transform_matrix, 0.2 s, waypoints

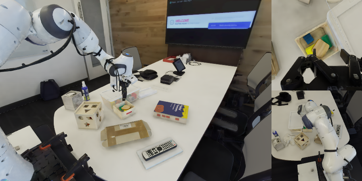R 697 148 143, 3 23 -97, 67 72 19, 67. Camera 81 -495 648, 68 57 -45, 63 -78 -3
matrix: -0.742 0.670 0.028 0.697 0.658 0.718 0.227 0.148 0.132 0.186 -0.974 0.143; gripper: 0.067

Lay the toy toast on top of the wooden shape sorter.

matrix: -0.921 0.348 0.174 0.681 0.374 0.916 0.149 0.136 -0.107 0.202 -0.973 0.143; gripper: 0.080
